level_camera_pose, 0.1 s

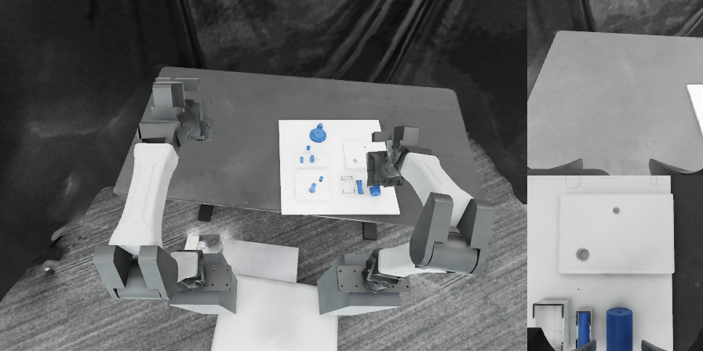R 348 824 402, 0 92 38, 100 0 1, 49. L -193 641 476, 2 66 75, 100 1 -3, 74. Camera 871, -1 88 47, 100 1 0
R587706351500592538600500501049 L452660369502566575600501497074

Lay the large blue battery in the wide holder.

R587708351500593536600500500049
